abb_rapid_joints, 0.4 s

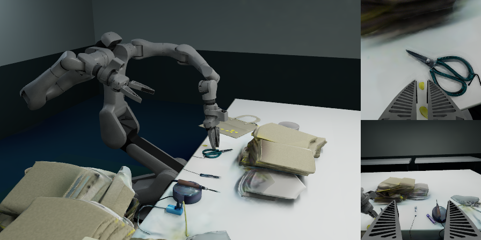R joints -136 -30 103 -167 135 -57 -37, 352 -334 385, 93 0 -38, -1 -100 -3, 119. L joints -6 16 112 -62 -145 51 42, 587 39 19, 17 -5 -98, -31 -95 0, 25. Camera 997 -1668 808, -32 88 -34, 94 34 0
T_ROB_R: MoveAbsJ [-136.3,-30.2,103.2,-167.3,135.3,-57.2,-37.1], vmax, fine, tool0;
T_ROB_R: g_MoveTo 119.1;
T_ROB_L: MoveAbsJ [-6.2,16.2,111.6,-62.0,-145.3,51.1,42.3], vmax, fine, tool0;
T_ROB_L: g_MoveTo 25.0;

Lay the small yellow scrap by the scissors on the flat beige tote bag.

T_ROB_L: MoveAbsJ [-6.0,16.3,111.6,-62.2,-145.3,50.9,42.3], vmax, fine, tool0;
T_ROB_L: g_MoveTo 24.8;
